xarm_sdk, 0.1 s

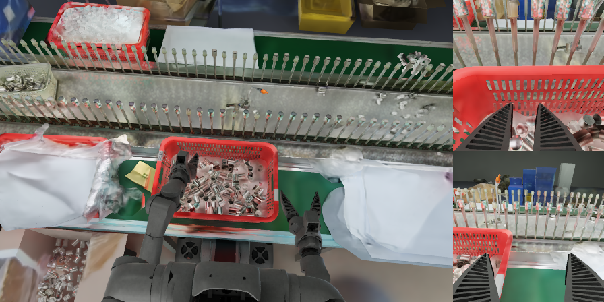R 347 -256 286, 92 2 -40, 3 -100 3, 119. L 536 188 148, 77 -5 -63, -6 -100 1, 37. Camera -7 11 1338, 44 1 -90, 7 -100 2
right.set_servo_cartesian([346.8, -256.4, 285.9, 176.2, -66.2, 5.2])
right.set_gripper_position(841)
left.set_servo_cartesian([536.3, 187.8, 148.1, 179.4, -50.8, -2.8])
left.set_gripper_position(264)

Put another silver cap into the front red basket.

left.set_servo_cartesian([561.7, 174.1, 202.2, 180.2, -56.7, -3.4])
left.set_gripper_position(273)
